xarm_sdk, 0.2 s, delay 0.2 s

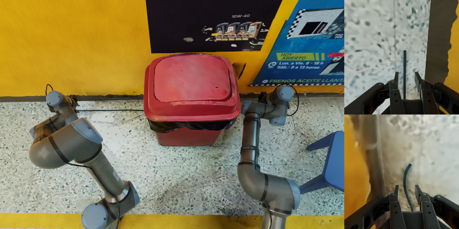R 946 -191 54, 21 22 -95, -86 -43 -29, 35. L 463 781 54, 29 14 -95, 85 42 32, 35. Camera 42 -48 1422, 41 20 -89, 43 -90 0
right.set_servo_cartesian([946.0, -190.8, 53.7, -163.1, 5.7, -61.9])
right.set_gripper_position(339)
left.set_servo_cartesian([463.3, 781.1, 54.2, 161.5, 0.1, 116.3])
left.set_gripper_position(342)

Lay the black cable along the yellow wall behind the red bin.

right.set_servo_cartesian([916.4, -206.8, 145.7, -162.6, 5.7, -61.8])
right.set_gripper_position(649)
left.set_servo_cartesian([434.1, 767.4, 144.8, 161.2, 0.0, 116.4])
left.set_gripper_position(649)
